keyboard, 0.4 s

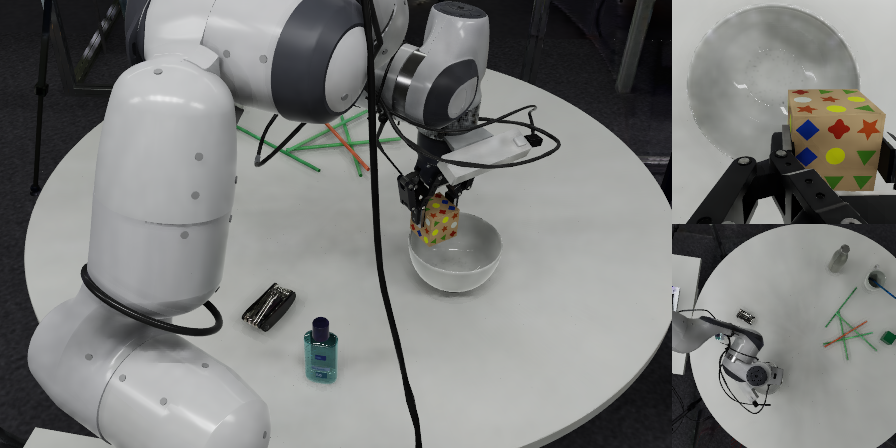R 155 767 943, 0 100 1, -87 0 -50, 54. Camera 910, 0 64 77, 100 0 0

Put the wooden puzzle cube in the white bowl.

> d15 f1 s3 x41
